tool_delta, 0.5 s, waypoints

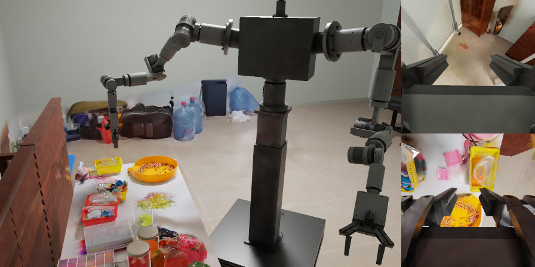R -477 729 1833, -5 99 13, -33 -14 93, 42. L 477 707 851, -34 67 -66, -89 0 46, 74. Base. Camera 930, 0 34 94, 100 0 0

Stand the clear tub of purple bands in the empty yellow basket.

R489500490500500500501 L500501501500500500500 B500500499
